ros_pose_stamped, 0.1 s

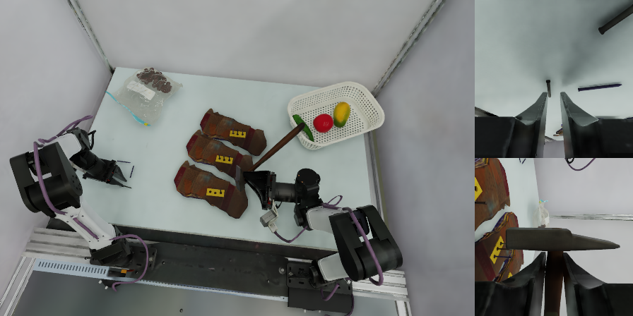R 253 -53 162, 2 100 -8, 1 8 100, 20. L 248 394 23, -2 -19 -98, 98 -19 2, 15. Camera -91 -43 955, 46 3 -89, 10 -99 2
right_pose: {position: {x: 0.2532, y: -0.0527, z: 0.1624}, orientation: {x: 0.013, y: 0.734, z: 0.679, w: 0.004}}
right_gripper: {position: 0.0198}
left_pose: {position: {x: 0.2479, y: 0.3942, z: 0.0225}, orientation: {x: 0.768, y: 0.634, z: -0.066, w: 0.067}}
left_gripper: {position: 0.0151}

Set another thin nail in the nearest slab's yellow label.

right_pose: {position: {x: 0.2529, y: -0.0526, z: 0.1623}, orientation: {x: 0.012, y: 0.734, z: 0.679, w: 0.004}}
right_gripper: {position: 0.0000}
left_pose: {position: {x: 0.2412, y: 0.3903, z: 0.0132}, orientation: {x: 0.764, y: 0.637, z: -0.085, w: 0.063}}
left_gripper: {position: 0.0155}
